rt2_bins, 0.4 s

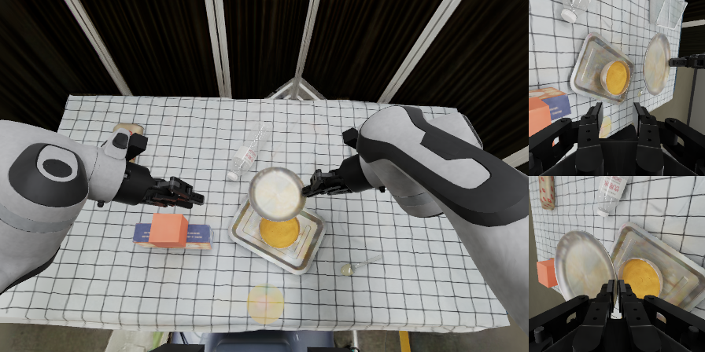R 459 -104 208, -5 63 -77, 4 -77 -63, 6. L 410 161 250, 0 -72 -70, 1 -70 72, 35. Camera 226 23 843, 39 -3 -92, 3 -100 4

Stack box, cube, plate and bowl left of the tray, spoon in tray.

0 117 141 132 131 129 128 255 128 117 128 128 128 128 151
